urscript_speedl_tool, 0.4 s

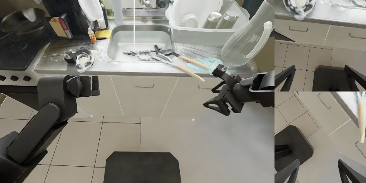R 260 393 202, -36 88 30, 63 -1 78, 72. L -208 396 254, -5 84 55, 100 0 8, 93. Base. Camera 649, -1 86 50, 100 1 0

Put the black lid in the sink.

speedl(in_tool([0.000, 0.000, 0.000, 0.00, 0.00, 0.00]), a=5) # right
rq_move(72) # right
speedl(in_tool([0.000, 0.000, 0.000, 0.00, 0.00, 0.00]), a=5) # left
rq_move(19) # left
set_base([0.051, 0.003, 0.000])
